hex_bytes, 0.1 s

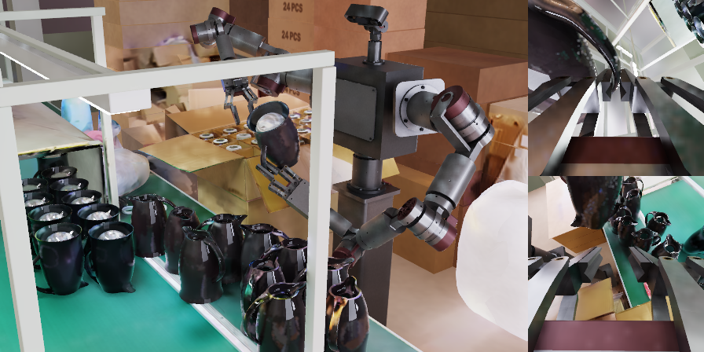R -60 504 1917, 26 76 -59, -96 13 -26, 41. L -2 587 1694, -78 -50 38, -63 61 -48, 10. Camera 936, 0 34 94, 100 0 0

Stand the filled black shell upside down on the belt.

8427A57B97FE7FF86393C80E8097F881B7F0990FFF
